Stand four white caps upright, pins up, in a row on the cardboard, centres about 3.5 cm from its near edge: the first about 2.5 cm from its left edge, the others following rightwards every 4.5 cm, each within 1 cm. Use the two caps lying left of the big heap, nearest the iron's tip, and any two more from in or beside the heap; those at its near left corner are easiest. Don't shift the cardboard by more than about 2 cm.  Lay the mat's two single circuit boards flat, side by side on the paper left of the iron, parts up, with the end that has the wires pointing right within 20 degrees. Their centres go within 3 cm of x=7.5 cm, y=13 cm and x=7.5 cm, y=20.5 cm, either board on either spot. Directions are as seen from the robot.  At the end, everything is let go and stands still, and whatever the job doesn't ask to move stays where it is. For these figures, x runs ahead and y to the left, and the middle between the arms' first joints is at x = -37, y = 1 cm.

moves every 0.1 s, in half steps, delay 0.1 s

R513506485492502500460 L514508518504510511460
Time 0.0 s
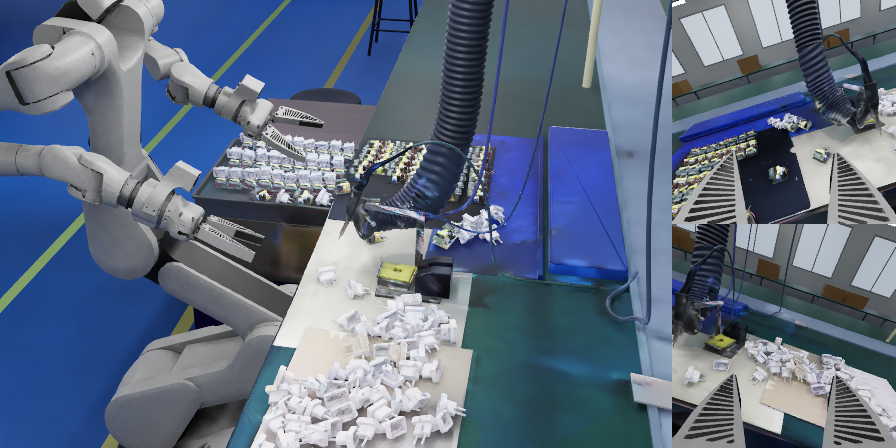C529 R462720631591537484495473404119e308682682 L486718753591537481470528409119e359654833

R529514472482504500460 L527516533510520520460
R538518466480502500460 L530528547511522522460
R541518463482502500460 L534534556510520520485e491508494
R535514464485502499460 L534528554508514517493e497530495
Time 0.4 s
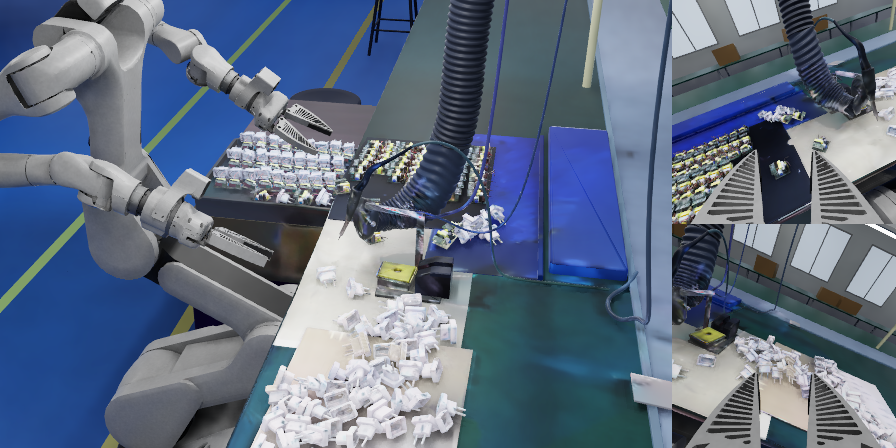C529 R467723625591535479493462408055e311688679 L492721758582549471453528416063e359649834

R537514462486504501485 L540520557507514515500
R542518455484504501500 L544520554508518517500
R541516461485502499500 L538522547507516515500e548504515
R541516461485502499500 L538524545505518513500e552506514
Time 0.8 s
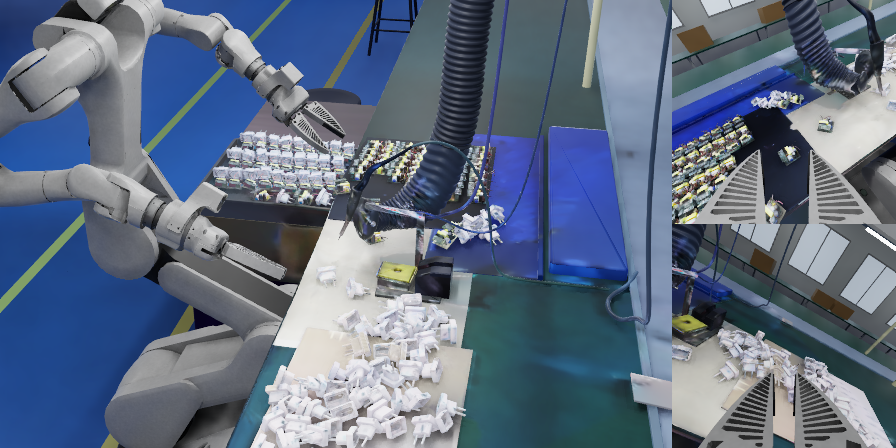C529 R474727618590534474492453412026e318698674 L499726769572560464440526424059e364650836

R544516454482504502500 L544522554507520515500
R540514459484504501500 L541516551507516513500
R540522467486504501500 L534522548506518511500
R545530470484504501500 L534530554505522513500
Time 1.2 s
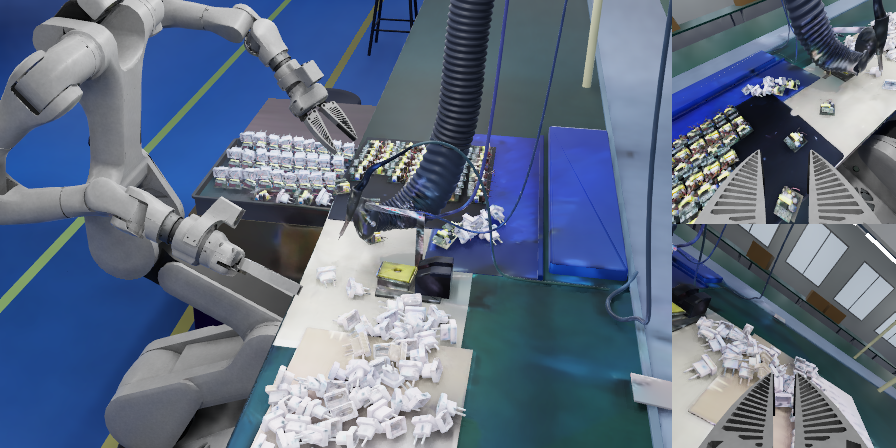C529 R482731610589531468490444418026e325705670 L505731778560568458428521433059e376648838

R540526475486502501500 L531526551505518513500
R535532491486502501500 L516534546507520513500
R532540506484504501500 L497546546505524513500e559496498
R527536511486502501500 L496540542504520511500e548502496
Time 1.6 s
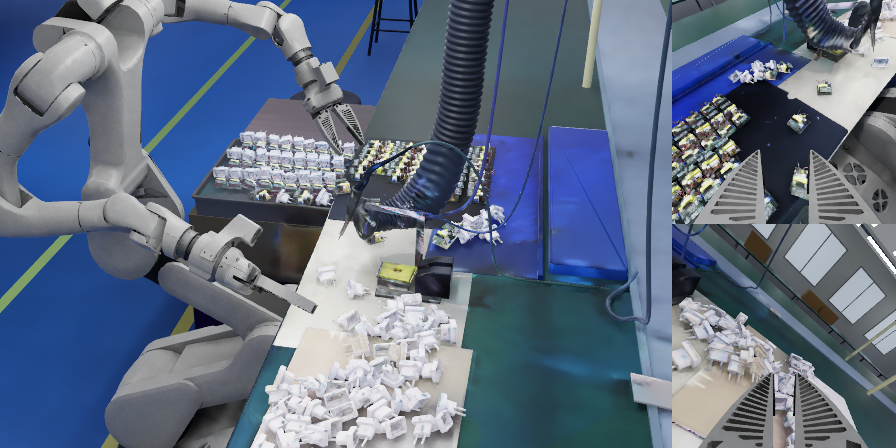C529 R489739606588529462489435425026e332710667 L508738788545575452417515446059e389645839

R523532512488502500500 L492532530504516509500
R519528514488502500500 L484532520502518510500
R515526515490502502500 L481534516502516508500
R513520512492502502500 L487526515503512505500
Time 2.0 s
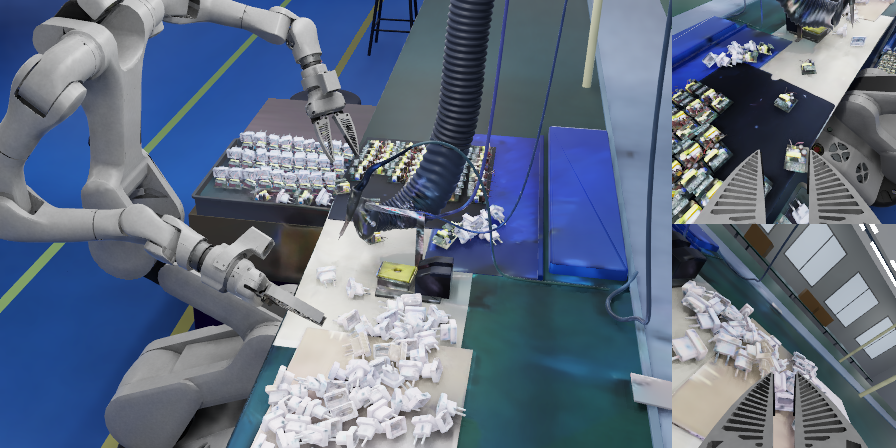C529 R493746608587526458488428431026e336712668 L504747794531579448410508458059e398645838

R510514508494502501500 L492518510503508504500
R509512502494502501500 L496516503501510504500
R508512500492502502500 L500516498501510506500
R508512500492502502500 L505510497501510506500e535506491
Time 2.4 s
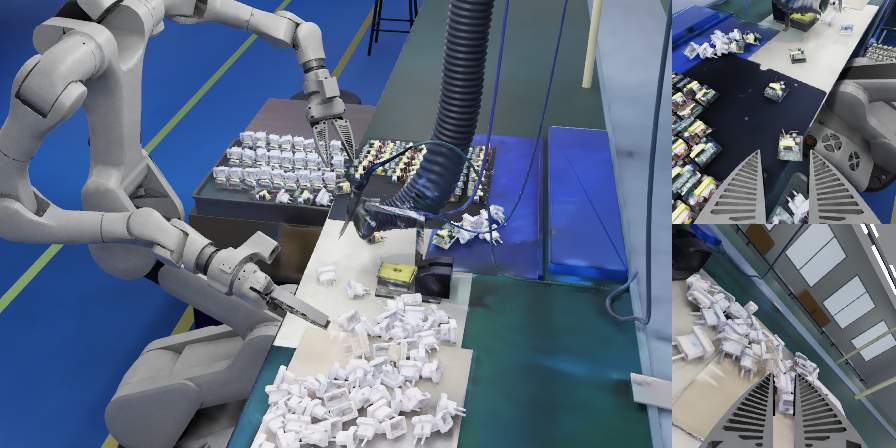C529 R494748609586525456488425435026e338713669 L502751795525581447407505463059e403644837

R508510500 L505508495501508504500e529508492
R508508500496502501500 L516498499500506500500
R506508501 L507502496500506502500
R506508501496502501500 L504506497500506502500
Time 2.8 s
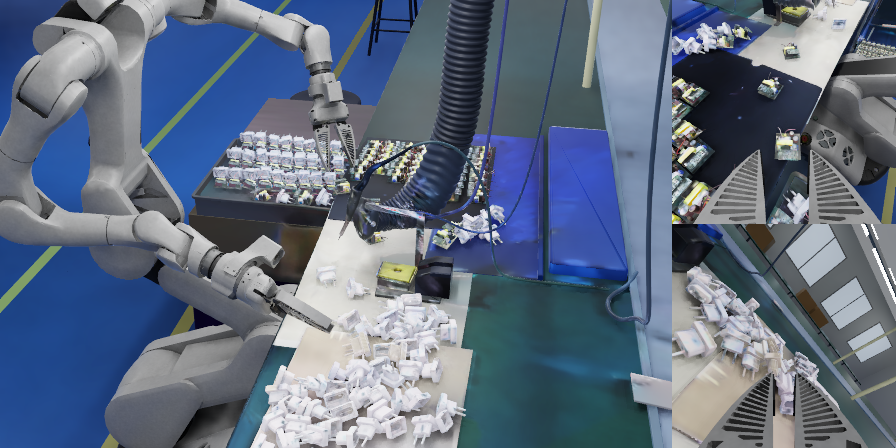C529 R496750609586524454488423437026e340713669 L502754794520582447405502468059e409644835

R506506501494502501500 L503506495500508502500
R504504501 L504504497
R502502500 L506496499e502512500
L504498499e495516503
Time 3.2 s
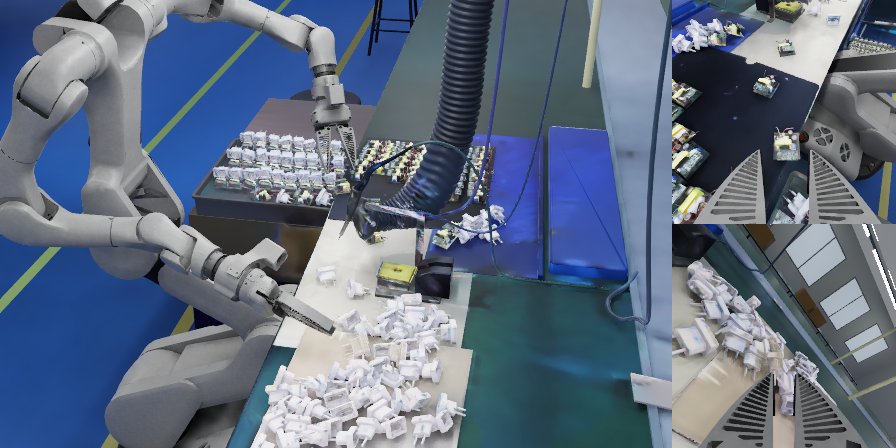C529 R497752609585523453488421439026e341714669 L501756794516583446404500472059e414643833

L510492498
L506494499
hold
hold
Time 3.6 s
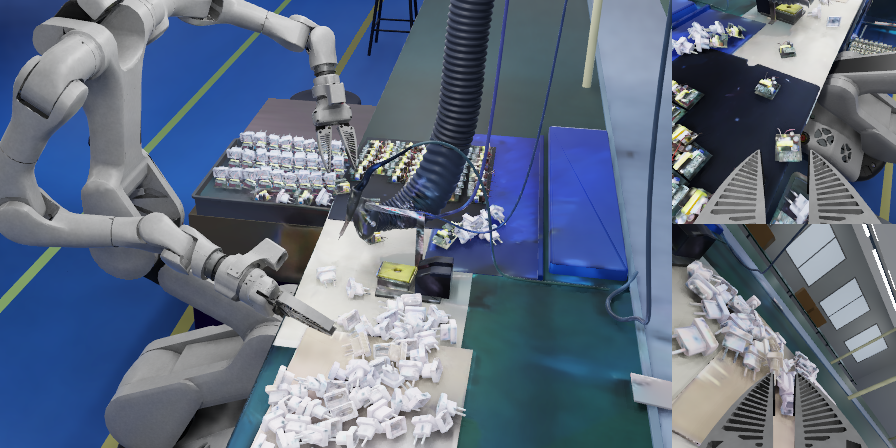C529 R497752609585523453488421439026e342714669 L502755794517582446404501472059e413645833

hold
R509514494 L496510493498498502500
R520526490 L497518484498496502500
R528528486 L501520477498494500500
R529524482501502496500 L501520477e491524504
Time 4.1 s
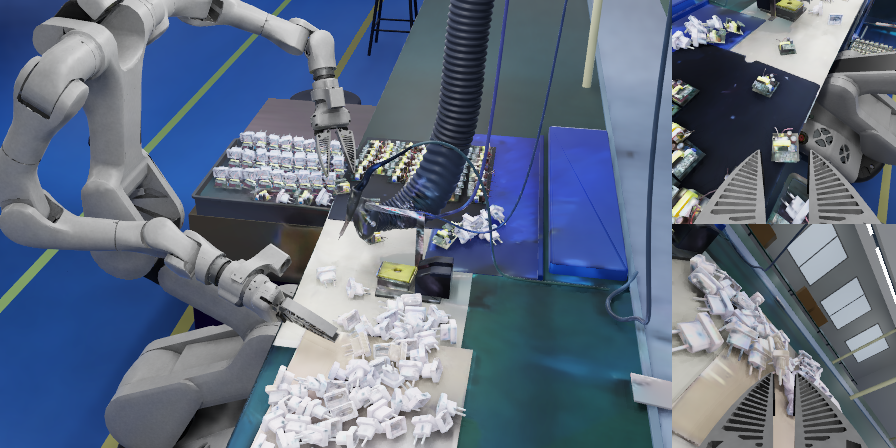C529 R499756608585524453489421440026e344715669 L502758792517583446404500470059e413645833

R533518481 L500522482500496500500e491528504
R534514479 L518506480497494496500
R528506480 L511508485
R523502485 L508510488
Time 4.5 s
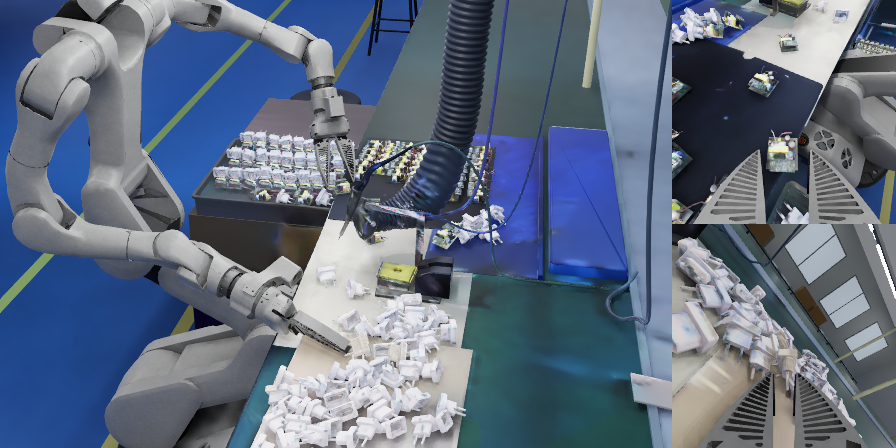C529 R505760605585523452487421439026e351717667 L501763789518582446405499468059e412649834

R516498489500500498493 L508504488500500500493e492532502
R510496490500500498493 L511500492500500498493e487540505
R506498491500500498486 L510496490498498498486
R503498493500500498489 L505498493498500498486
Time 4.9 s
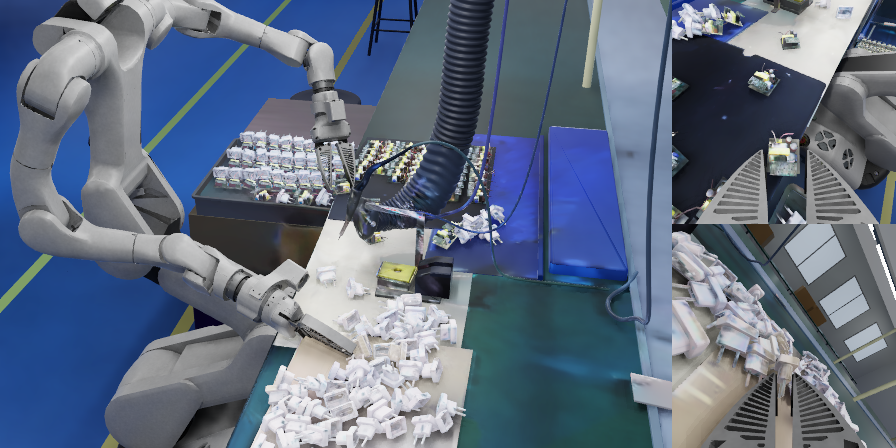C529 R507761604585523452487421440017e354718666 L502764788518583447405499467049e411653834

R501498496500500498490 L502498498500500500486
R501498496502500500494 L502498500500500500486e494514501
R501498496502500500494 L500500500500500500486e494514501
R501498494502502500494 L504498499500500498486
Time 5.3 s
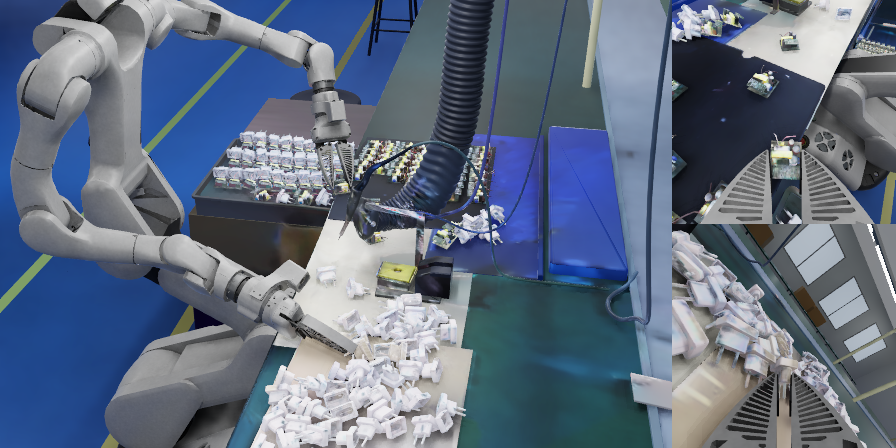C529 R508761604585522452487421440015e354718666 L502764787518582446405499468038e411654834

R497488496 L500490502500500500493
R494478499 L498480502500500500493
R490466502 L497466505500500500493
R487460507 L491460506
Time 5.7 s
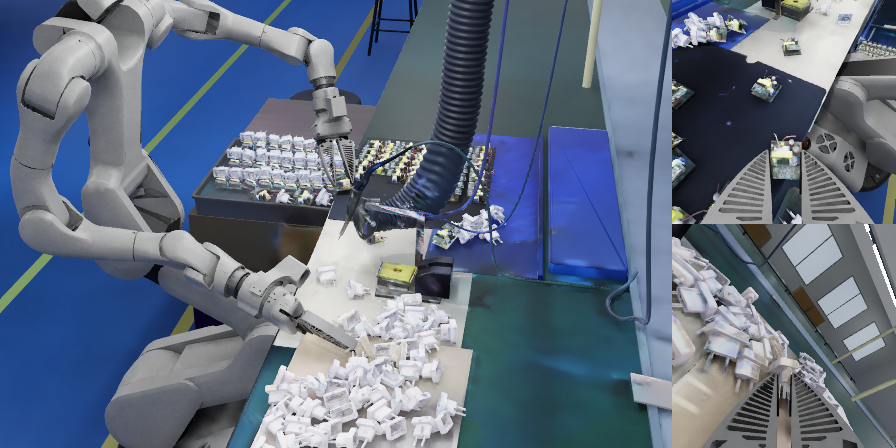C529 R507757603585522451486422439015e354718666 L503760787519582446405500467038e409654835

R489474508 L489482506
R495494505 L491502504
R497502505 L495504503
R499502504 L496502503
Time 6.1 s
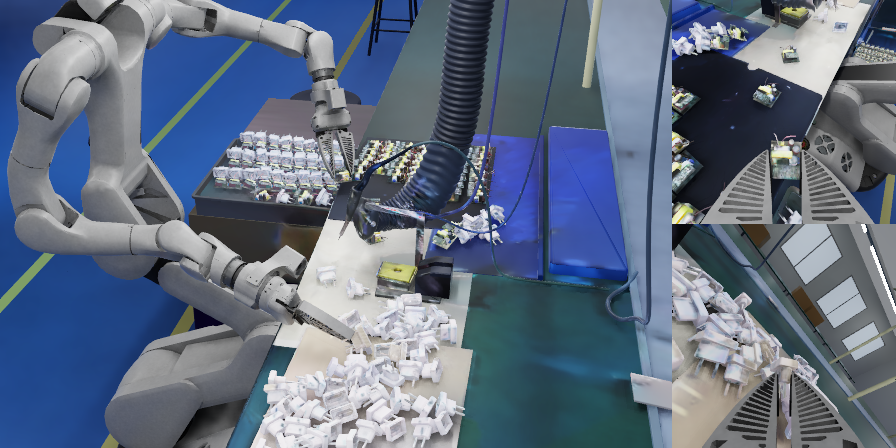C529 R506752603584522451485422439015e352718667 L503756788519582446405500467038e408653835

R499502504 L496502503
R499502504 L498502502
R499502504
hold
